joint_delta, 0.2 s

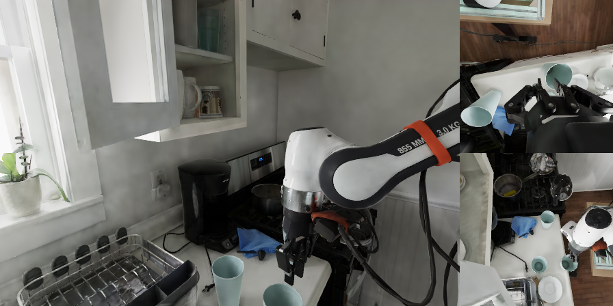R joints 19 -30 11 -153 13 126 22, 321 206 163, -1 11 -99, 0 99 11, 37. Camera 86 616 566, 72 -65 -22, -67 -74 -2

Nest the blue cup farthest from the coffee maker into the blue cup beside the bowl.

R507495494493501515495501
